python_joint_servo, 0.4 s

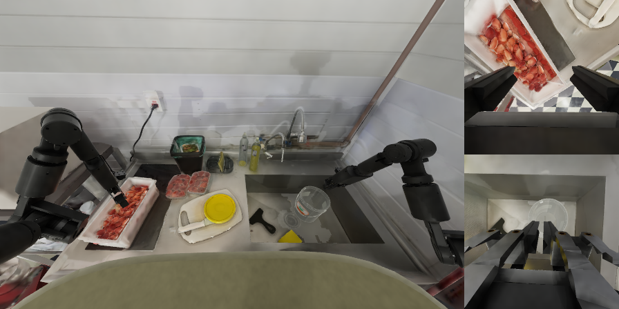R joints -64 46 93 -107 47 110 11, 547 -492 340, 34 0 -94, -1 -100 0, 7. L joints -133 -72 116 -112 -51 140 -7, 450 424 406, -6 1 -100, -68 -73 3, 78. Torso joints 278. Base. Camera 116 0 937, 75 -3 -66, -2 -100 1
right.servo_j([-1.117, 0.801, 1.615, -1.868, 0.818, 1.919, 0.199])
right.gripper.move(0.007)
left.servo_j([-2.313, -1.253, 2.026, -1.957, -0.891, 2.436, -0.128])
left.gripper.move(0.078)
torso.move(0.278)
base.move(0.000, 0.000, 0.000)

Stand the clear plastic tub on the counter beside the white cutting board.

right.servo_j([-1.228, 0.779, 1.632, -1.673, 0.796, 1.680, 0.040])
right.gripper.move(0.021)
